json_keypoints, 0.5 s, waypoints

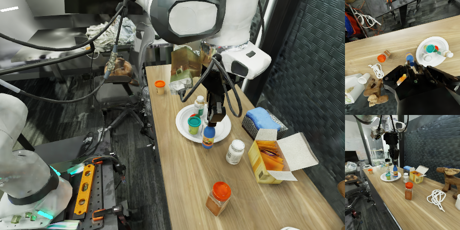R 530 -58 202, 2 -2 -100, 29 96 -1, 15. Camera 341 -361 549, 19 69 -69, 97 -26 0
{"arm": {"points": [527.0, -55.1, 321.5, 524.9, -74.7, 201.9, 535.1, -40.9, 201.4]}}

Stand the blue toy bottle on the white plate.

{"arm": {"points": [604.3, 84.7, 384.1, 601.5, 74.8, 264.1, 606.7, 94.2, 264.1]}}
